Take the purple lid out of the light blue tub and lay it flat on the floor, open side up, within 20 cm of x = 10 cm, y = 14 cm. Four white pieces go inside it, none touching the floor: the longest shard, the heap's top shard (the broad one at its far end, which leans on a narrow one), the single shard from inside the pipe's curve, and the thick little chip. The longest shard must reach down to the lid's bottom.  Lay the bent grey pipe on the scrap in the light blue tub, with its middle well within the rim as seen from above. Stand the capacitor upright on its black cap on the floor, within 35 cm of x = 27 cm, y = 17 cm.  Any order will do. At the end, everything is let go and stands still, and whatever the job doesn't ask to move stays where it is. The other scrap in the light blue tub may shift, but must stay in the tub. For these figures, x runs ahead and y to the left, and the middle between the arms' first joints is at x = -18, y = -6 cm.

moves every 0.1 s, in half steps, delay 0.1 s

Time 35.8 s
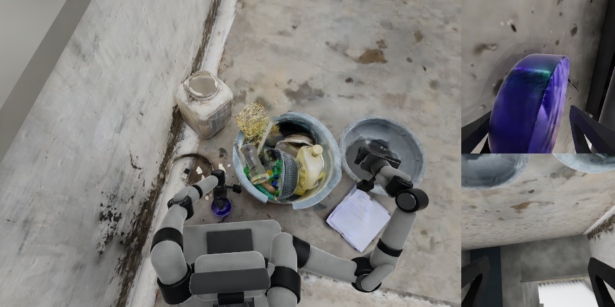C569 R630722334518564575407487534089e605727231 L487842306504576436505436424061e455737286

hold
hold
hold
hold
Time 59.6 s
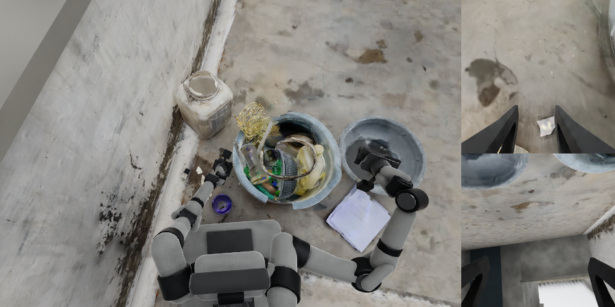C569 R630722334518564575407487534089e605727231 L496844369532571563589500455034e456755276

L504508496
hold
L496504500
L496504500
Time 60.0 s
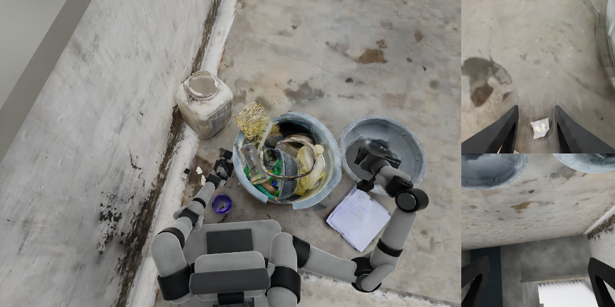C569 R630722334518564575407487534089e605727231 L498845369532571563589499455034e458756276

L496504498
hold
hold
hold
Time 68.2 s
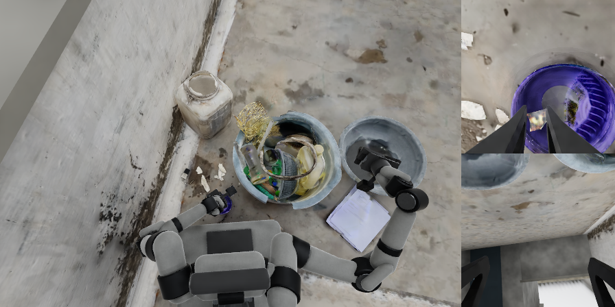C569 R630722334518564575407487534089e605727231 L486840315515595528555516418018e424755256

L504522498e515518491
L504520496e513518489
L504518496
L500512502
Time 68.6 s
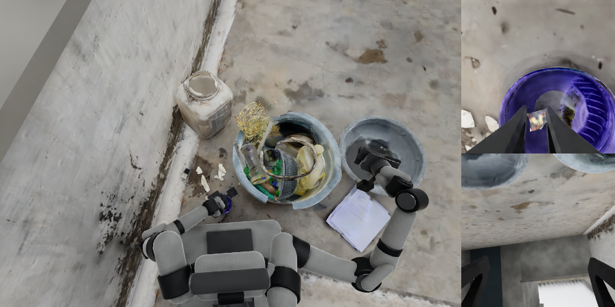C569 R630722334518564575407487534089e605727231 L487844314515595528554515418018e426758255

L498512506
L500514506
L500512504
L500506504500498500514
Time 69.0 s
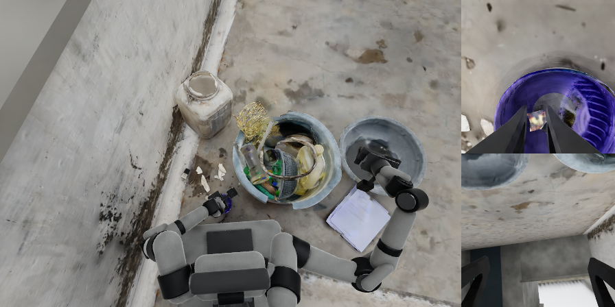C569 R630722334518564575407487534089e605727231 L487846314515595528554515418018e427758255

L500502504500498500511
L498502506500498500506
L498502504
L498502504
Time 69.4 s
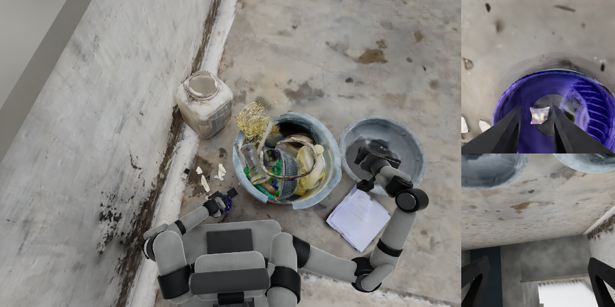C569 R630722334518564575407487534089e605727231 L487847314515595528555515418029e427758255

hold
hold
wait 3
L492458499
L486416499500496500500
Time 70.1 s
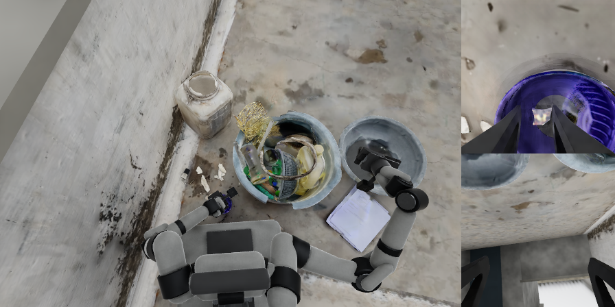C569 R630722334518564575407487534089e605727231 L487846314515595527555515418029e427758255

L470428530500486498507
L454468559500478498507
L450492553498476500500
L461500545496478498507e512514499
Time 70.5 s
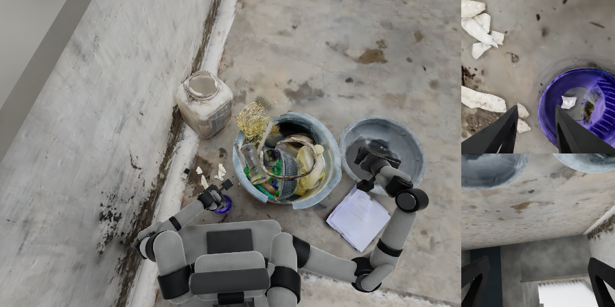C569 R630722334518564575407487534089e605727231 L481835322514594530564514425035e424756255

L469502550496476494507e518518501
L469506546496478496500
L467506548496478496508
L468504552496476494507
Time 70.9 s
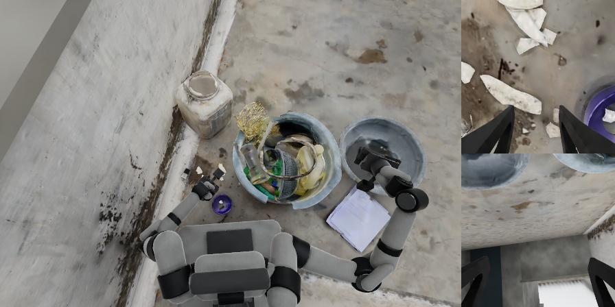C569 R630722334518564575407487534089e605727231 L472835333510595531577512437043e426758256

L468500554496478494500
L472498556496478494507
L470498562498476494507
L472498558498478494500
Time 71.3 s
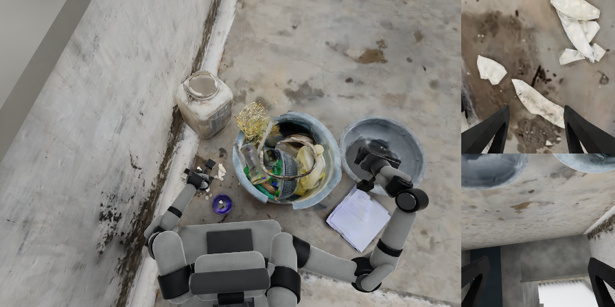C569 R630722334518564575407487534089e605727231 L464837343508595530587508451052e431759261

L474498558498478494507
L474498560500478494507
L478496557502480494500
L487496537502488496500
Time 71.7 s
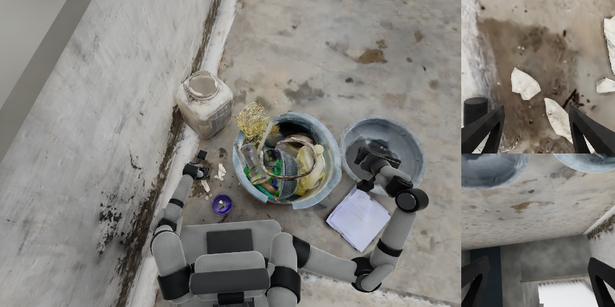C569 R630722334518564575407487534089e605727231 L457838354506595529594504467060e437757268

L497510520500492496500
L499522510500492498500
L500526506500492498500
L501518508500494498500
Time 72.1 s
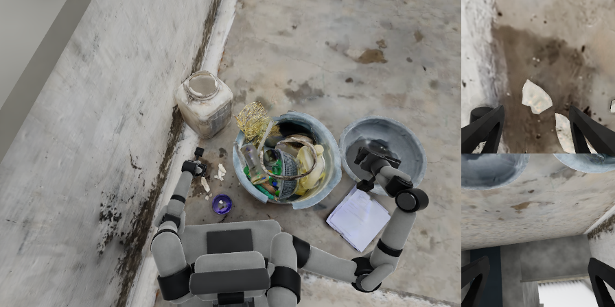C569 R630722334518564575407487534089e605727231 L455841357506595530597502474060e441756272

L499514508500494500500
L497508510
L499504510502496500500
L497506508
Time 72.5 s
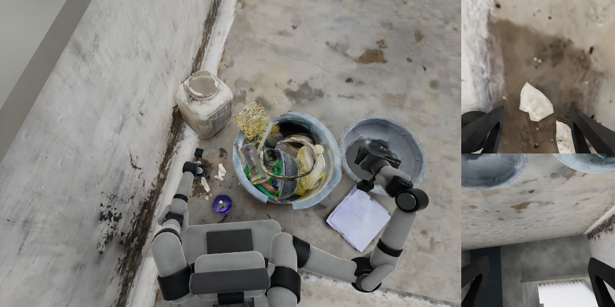C569 R630722334518564575407487534089e605727231 L455845358506595529598501478060e444755274

L497508508502496500500
L497506508
L499500508
L499496508
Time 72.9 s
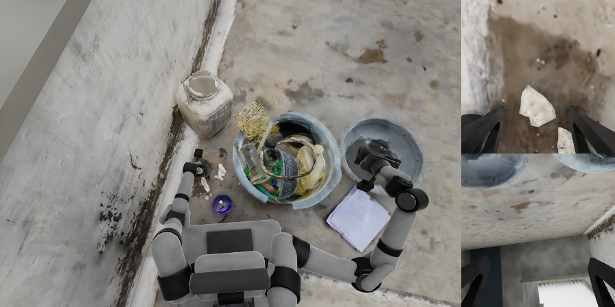C569 R630722334518564575407487534089e605727231 L455847358505595529598500481060e446755275

L499494508
L498494506
L498496506
L498496506
L498496504
hold
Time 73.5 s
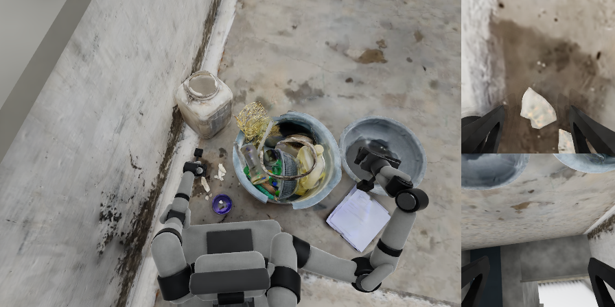C569 R630722334518564575407487534089e605727231 L455847359505595530598501481060e446755276

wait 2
L502504500
L502506500
L500508500
L502508502
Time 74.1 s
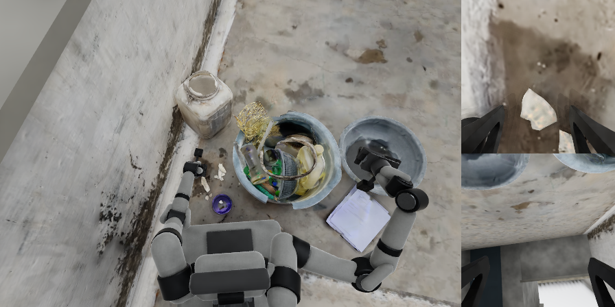C569 R630722334518564575407487534089e605727231 L455847359505595530598501481060e446754276

L502508502
L504506502
L502506500
L500508498
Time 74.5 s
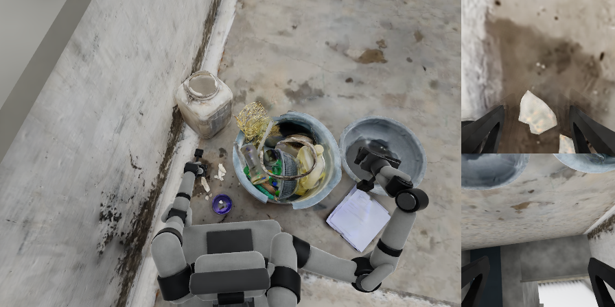C569 R630722334518564575407487534089e605727231 L455849359505595530598501481060e448754277

L500506498
L500504498
L500502500500502498495
L500502500500502498495
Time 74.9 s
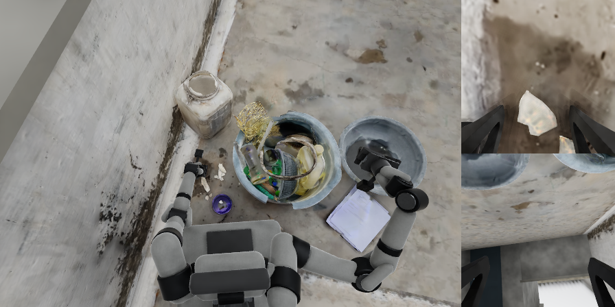C569 R630722334518564575407487534089e605727231 L455850359506595530598500480059e448754277

L496502500500500500495
L496502500500500502495
L496502500500500502495
L498500500500500500495
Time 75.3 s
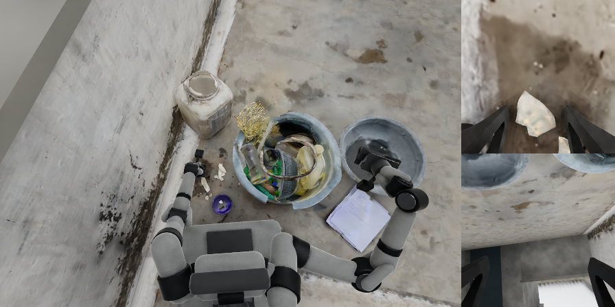C569 R630722334518564575407487534089e605727231 L455850358506595530598500480051e448754277

L500500500500500500495
L500500500500500500495
L500500500500500500495
L500498500500500500495
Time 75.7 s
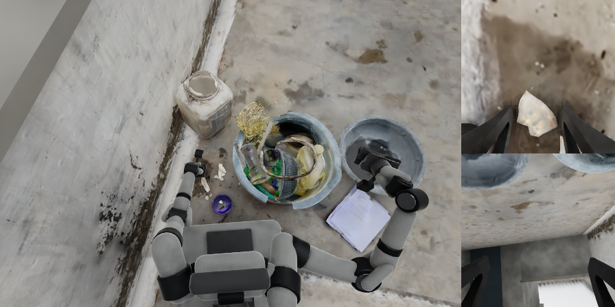C569 R630722334518564575407487534089e605727231 L455850358506595530598500480044e448754277

L500500500500500500495
L502500500500500500495
L502500500500500500495
L500500500500500500495
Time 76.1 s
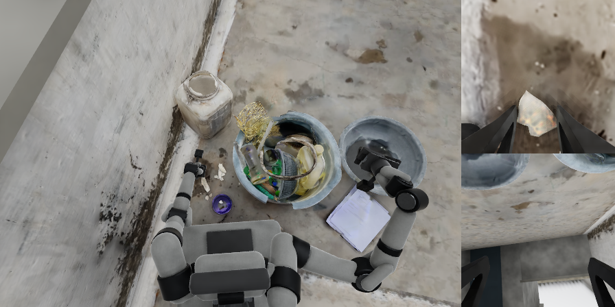C569 R630722334518564575407487534089e605727231 L455850358506595530598500480036e448754277

L500500500500500500495
L500500500500500500495
L500500500500500500495
L500494498500500500508
